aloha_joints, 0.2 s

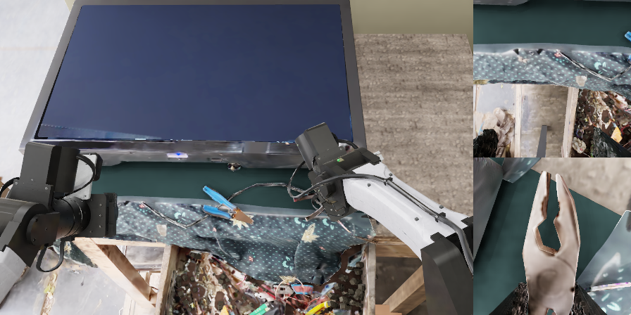R joints 27 117 85 -42 16 90, 414 -151 52, 35 -14 -93, -86 -44 -26, 32. L joints -9 73 67 -56 -4 -8, 305 277 195, 46 0 -89, 0 -100 0, 67. Camera 11 -10 873, 51 6 -86, 4 -100 -5
[-0.152, 1.282, 1.163, -0.975, -0.069, -0.145, 0.71, 0.475, 2.049, 1.476, -0.728, 0.284, 1.566, 0.34]

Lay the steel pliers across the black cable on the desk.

[-0.152, 1.282, 1.163, -0.975, -0.069, -0.145, 0.72, 0.480, 2.073, 1.423, -0.654, 0.297, 1.567, 0.00]
